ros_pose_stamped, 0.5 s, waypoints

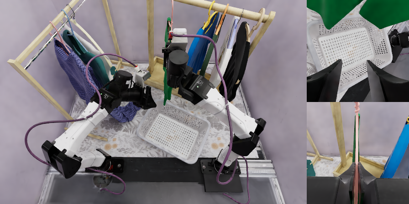R 359 -30 490, 100 1 1, 1 -100 2, 4. L 232 54 290, 35 -77 -53, -65 -60 46, 45. Camera -177 31 961, 52 2 -85, 2 -100 -1
right_pose: {position: {x: 0.3586, y: -0.0302, z: 0.4905}, orientation: {x: 0.702, y: 0.011, z: 0.712, w: 0.003}}
right_gripper: {position: 0.0044}
left_pose: {position: {x: 0.2320, y: 0.0541, z: 0.2898}, orientation: {x: 0.837, y: -0.251, z: 0.318, w: 0.367}}
left_gripper: {position: 0.0447}

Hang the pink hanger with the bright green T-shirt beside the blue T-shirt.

right_pose: {position: {x: 0.4504, y: -0.0750, z: 0.4892}, orientation: {x: 0.657, y: -0.159, z: 0.716, w: 0.175}}
right_gripper: {position: 0.0000}
left_pose: {position: {x: 0.2688, y: 0.0963, z: 0.1499}, orientation: {x: 0.943, y: -0.208, z: 0.195, w: 0.169}}
left_gripper: {position: 0.0497}
